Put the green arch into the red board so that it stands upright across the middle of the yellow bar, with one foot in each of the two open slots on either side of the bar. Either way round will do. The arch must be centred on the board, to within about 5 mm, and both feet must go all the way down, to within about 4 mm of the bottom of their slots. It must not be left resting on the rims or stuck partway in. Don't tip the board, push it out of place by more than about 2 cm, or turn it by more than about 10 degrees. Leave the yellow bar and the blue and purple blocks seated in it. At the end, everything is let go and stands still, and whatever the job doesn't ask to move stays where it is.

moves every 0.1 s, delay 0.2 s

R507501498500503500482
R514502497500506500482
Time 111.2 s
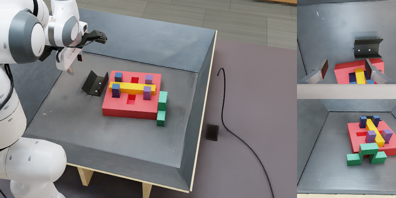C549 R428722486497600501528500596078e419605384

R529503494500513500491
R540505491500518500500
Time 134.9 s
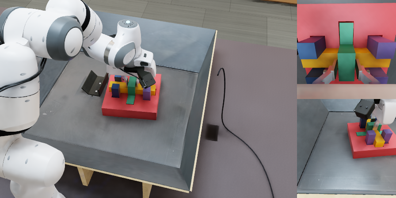C549 R484749488502600500599498489056e435621408

R501488499
R500480498
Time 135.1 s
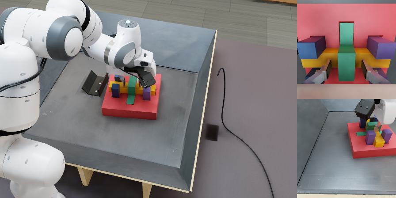C549 R484749488502600500599498490063e435621408

R500462497
R500444495
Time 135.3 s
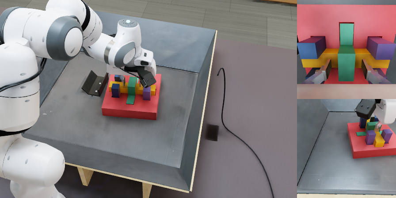C549 R484748489502600500599498490064e435621408

R499436493
R499434491
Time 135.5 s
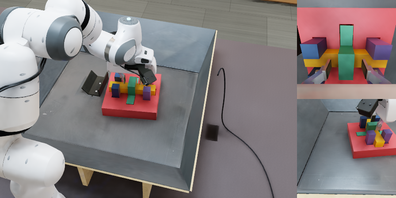C549 R484744490501600500599499490064e434619406

R498446489
R498460489
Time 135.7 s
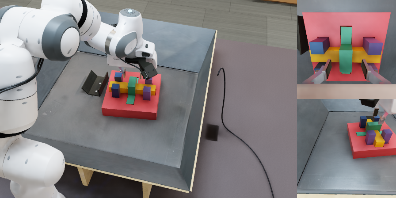C549 R485737491500600501599500490064e433617403

R498477489498499498500
R499488489497499497500
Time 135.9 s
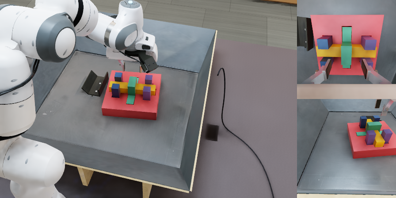C549 R484729491499600502599501490064e432614400

R499494489497499497500
R499495489497500498500
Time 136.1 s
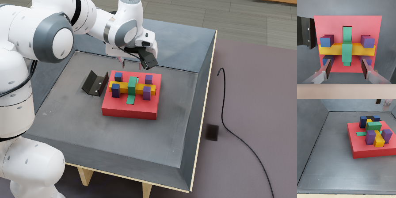C549 R484726491499600502600501490064e432613398

R499495489497500498500
R500495489497500498500
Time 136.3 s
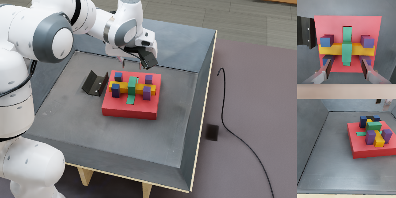C549 R484725491500600502600501491064e432613398

R499495490498500498500
R498495493
